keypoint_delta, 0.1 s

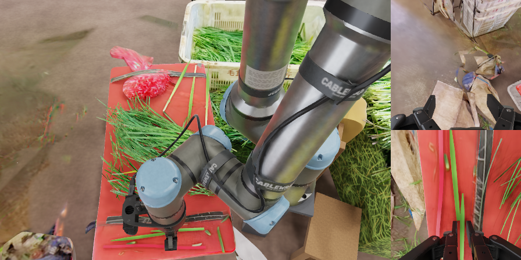R -55 737 186, 0 100 0, -6 0 100, 18. L -322 266 -338, -47 87 14, 29 1 96, 87. Camera 1120, 0 83 56, 100 -1 0

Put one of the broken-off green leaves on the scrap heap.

R505500500500500505501499497
